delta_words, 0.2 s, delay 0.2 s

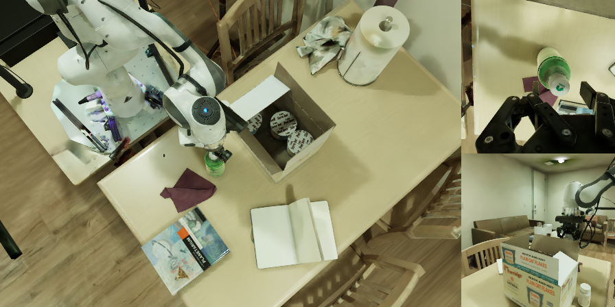R -55 1184 355, 1 100 0, 76 0 -65, 63. Camera 1401, 0 96 28, 100 0 0

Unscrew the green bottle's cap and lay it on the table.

R left 1 down 16 near 2 tipaway 0 close 11
